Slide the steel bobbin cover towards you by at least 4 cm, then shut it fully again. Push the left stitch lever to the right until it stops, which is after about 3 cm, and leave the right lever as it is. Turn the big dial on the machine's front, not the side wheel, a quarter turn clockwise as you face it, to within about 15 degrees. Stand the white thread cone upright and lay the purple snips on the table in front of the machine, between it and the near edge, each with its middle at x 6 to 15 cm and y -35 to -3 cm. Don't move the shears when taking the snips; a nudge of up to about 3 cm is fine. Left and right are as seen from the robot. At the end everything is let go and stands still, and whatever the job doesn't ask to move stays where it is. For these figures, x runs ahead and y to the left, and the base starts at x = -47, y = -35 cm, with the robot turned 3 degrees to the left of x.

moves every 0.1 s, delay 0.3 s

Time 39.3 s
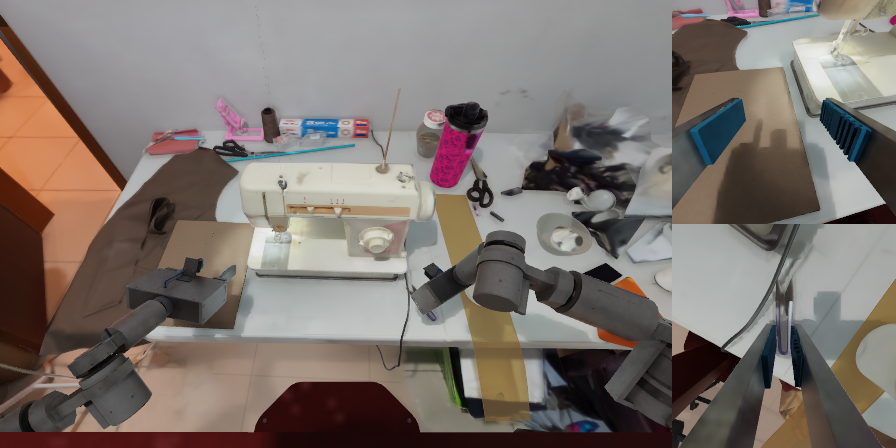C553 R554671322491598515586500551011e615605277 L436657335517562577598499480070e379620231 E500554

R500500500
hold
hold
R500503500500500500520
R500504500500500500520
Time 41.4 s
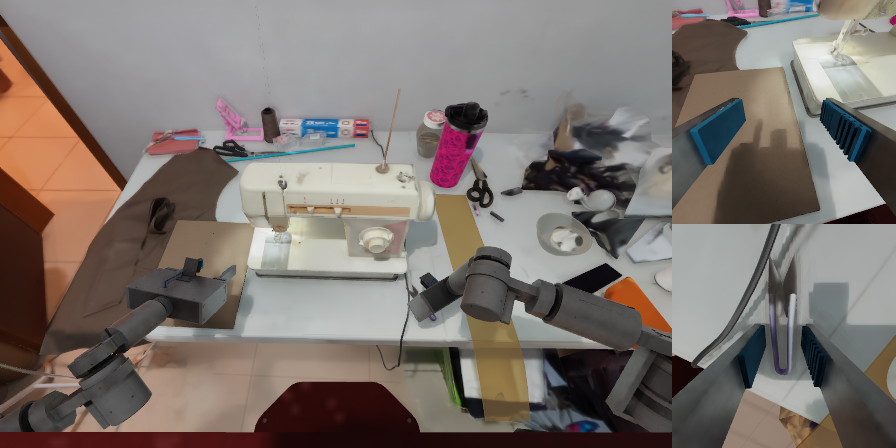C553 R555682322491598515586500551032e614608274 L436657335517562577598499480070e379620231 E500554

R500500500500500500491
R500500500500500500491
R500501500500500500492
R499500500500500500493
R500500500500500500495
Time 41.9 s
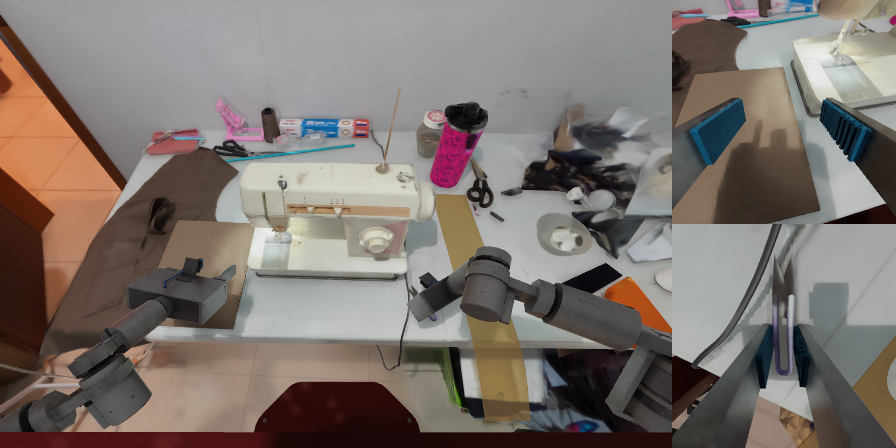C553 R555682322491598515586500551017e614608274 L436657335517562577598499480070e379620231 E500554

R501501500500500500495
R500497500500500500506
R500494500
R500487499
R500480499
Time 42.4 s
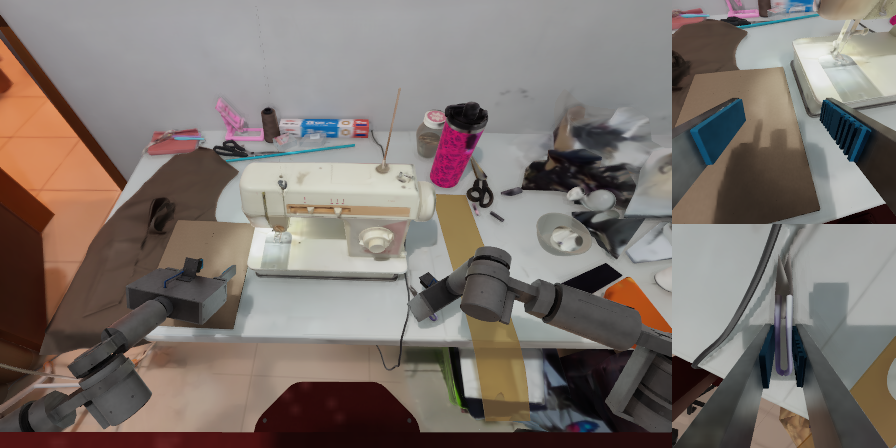C553 R555682322491598515586500551015e614607274 L436657335517562577598499480070e379620231 E500554

R501477500
R501477500
R501487500
R500497500
hold
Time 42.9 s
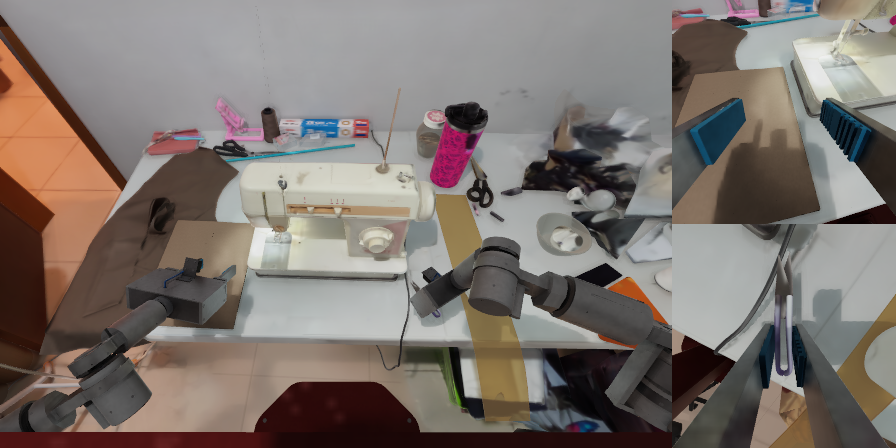C553 R554674322491598515586500551015e615606276 L436657335517562577598499480070e379620231 E500554

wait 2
R493498495
R486496489
R474494482500498500500
R466493478
R457495485500498500500
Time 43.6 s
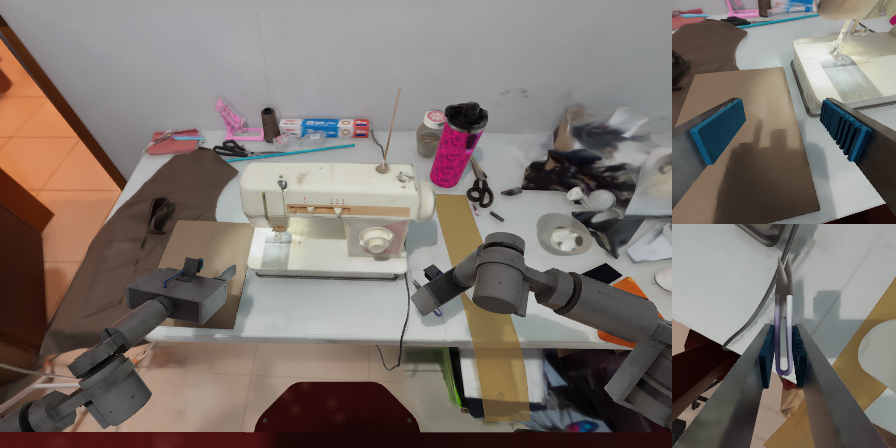C553 R553671320491598515586500550015e613605277 L436657335517562577598499480070e379620231 E500554

R452497495500497500500
R451501506
R453505513501498501500
R463511514e465496503
R472517513
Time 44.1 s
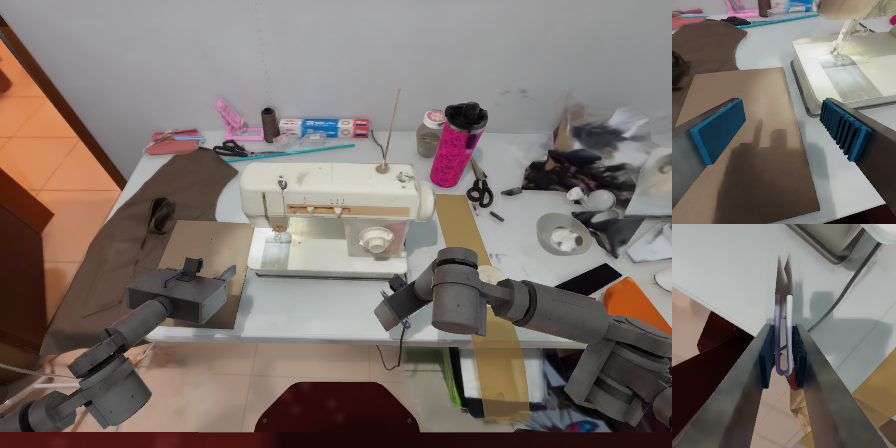C553 R533669314491599515585500553015e598606280 L436657335517562577598499480070e379620230 E500554

R485521507
R495523502
R500519500
R500514500
R499507500
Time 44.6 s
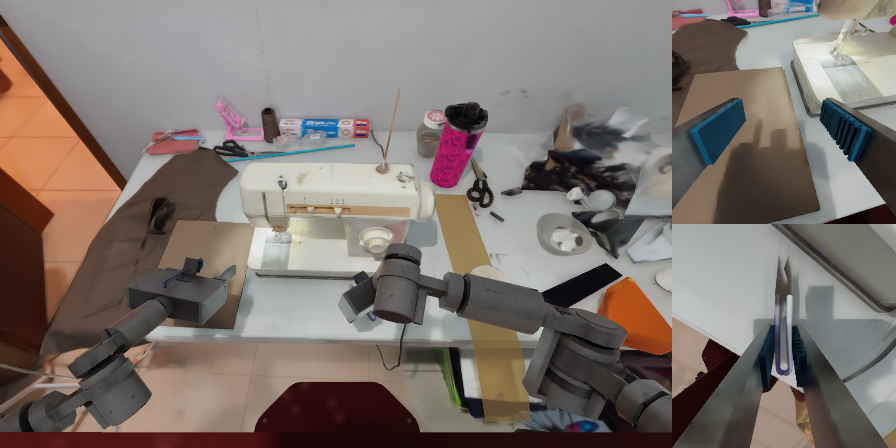C553 R518677320490598515584500554015e584605281 L436657335517562577598499480070e379620230 E500554

R500502500
hold
hold
R500500500500499500516
R500500500500499500516
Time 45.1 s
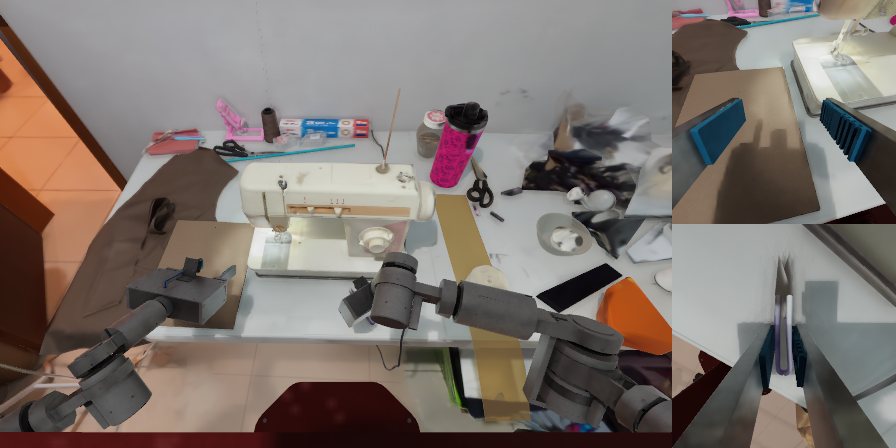C553 R519682320490598515584500554015e583606280 L436657335517562577598499480070e379620230 E500554

R500500500500500500506
hold
hold
hold
R500491499
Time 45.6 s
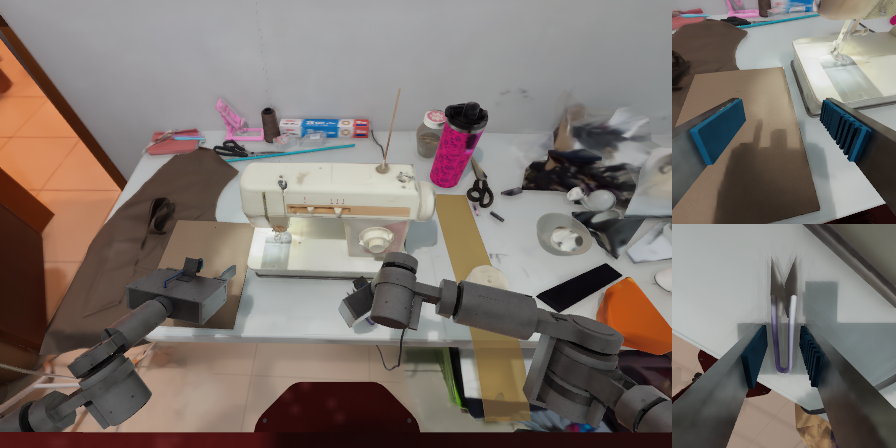C553 R519681320490598515584500555030e584606280 L436657335517562577598499480070e379620230 E500554

R501481499
R502473501
R503470503
R504475506512500498506
R504480508524499495506
R505483508528498494507
R505481511529498495505
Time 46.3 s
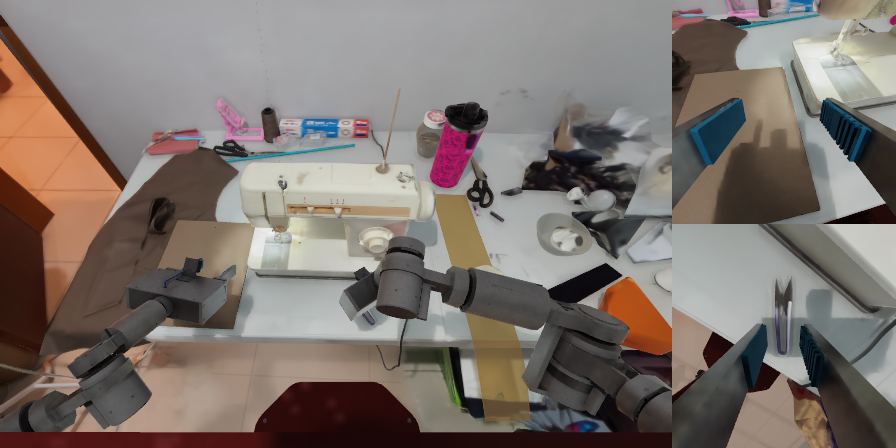C553 R519670320490598519583497555032e585604282 L436657335517562577598499480070e379620230 E500554

R506481511529498494506
R506480511529499494505
R504482511529499494506
R503483510530498494505
R504481511530498494505
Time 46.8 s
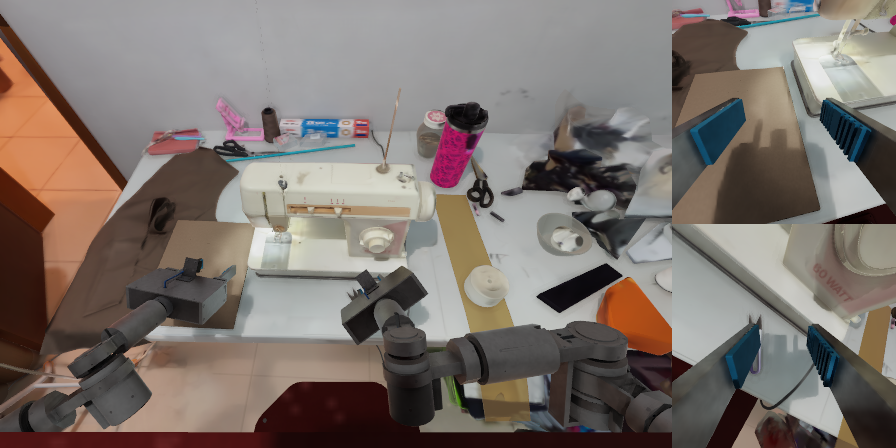C553 R522659326498576565580462546045e586608278 L436657335517562577598499480070e379620230 E500554

R504480512529499495500
R502481513529499495500
R500484512529498494500
R499488508523498495500e489509485
R499491505517499496500e491508485
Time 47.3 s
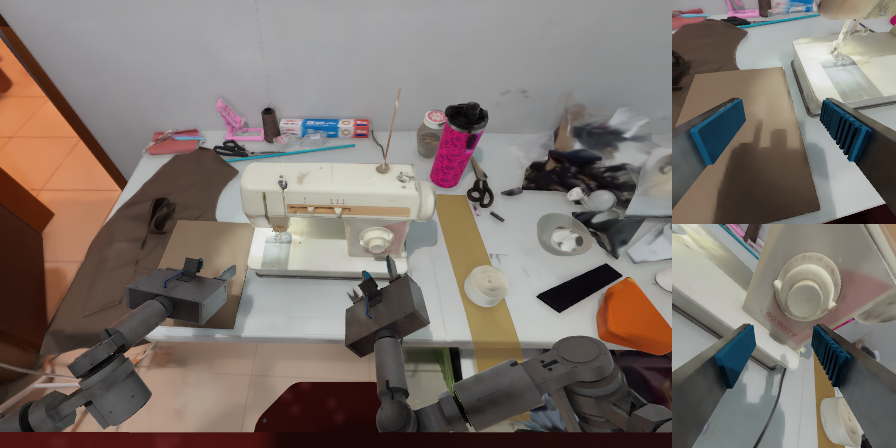C553 R524649333503531595575436519053e583611273 L436657335517562577598499480070e379620230 E500554

R499496502508500498500
hold
hold
hold
hold
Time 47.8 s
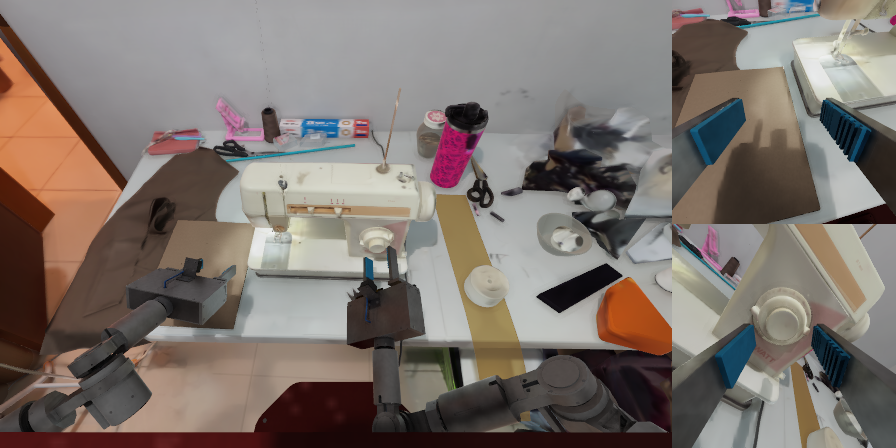C553 R525644336502500600570429498053e578614268 L436657335517562577598499480070e379620230 E500554

R499500507500500501494
R497499514501500501494
R498499516
R499500515
R500500508500500500494
R500500502500500500494
R501500500500500500488
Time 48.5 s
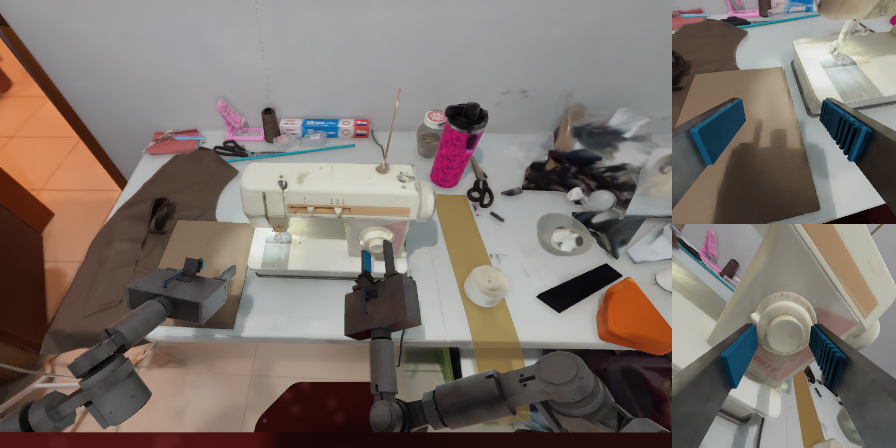C553 R523644341502499600570429498049e577613269 L436657335517562577598499480070e379620230 E500554

R501500500500500500488
R500500500500500500488
R500501500500500500488
R500501500500500500488
R500500500499500500494
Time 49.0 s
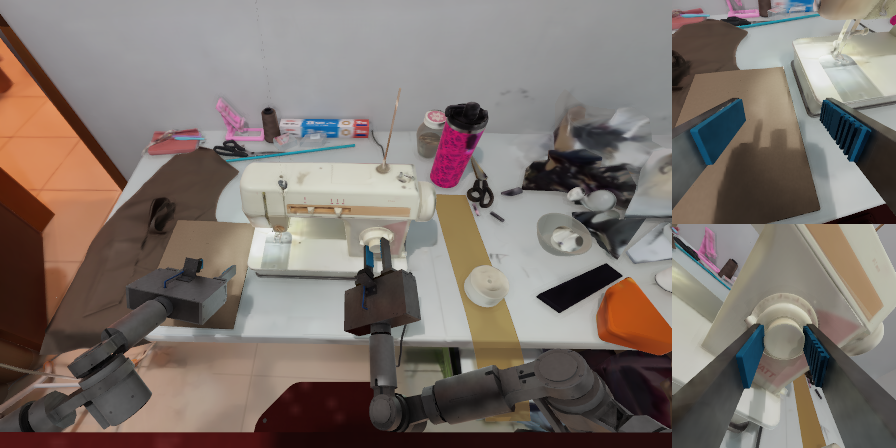C553 R523643342502499600571429498035e577613270 L436657335517562577598499480070e379620230 E500554

R500500500499500500494
R500501500500500500494
R500501500500500500504
hold
hold
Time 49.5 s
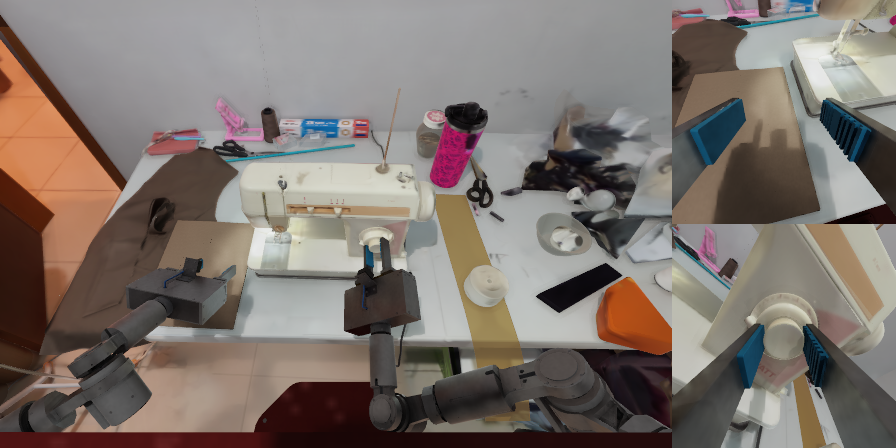C553 R523643342502500600571429498034e577613270 L436657335517562577598499480070e379620230 E500554

hold
R500500500500500508500
R500500500500500516500
R499500500501500528500
R499500500501500538500
R500501500501500545500
R500501500501500549500
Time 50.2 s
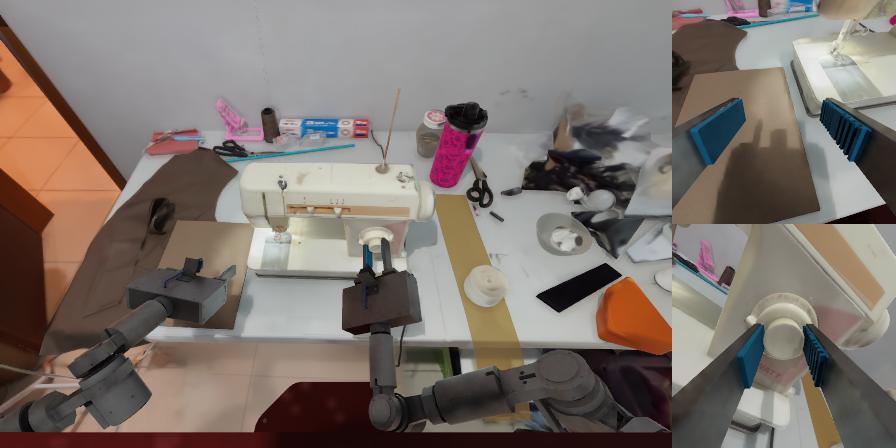C553 R523643342502499600583444498034e577613269 L436657335517562577598499480070e379620230 E500554

R500501500501500548500
R500501500501500547500e503508487
R500500500501500542500e503507487
R500501500501500535500
R500501500501500524500
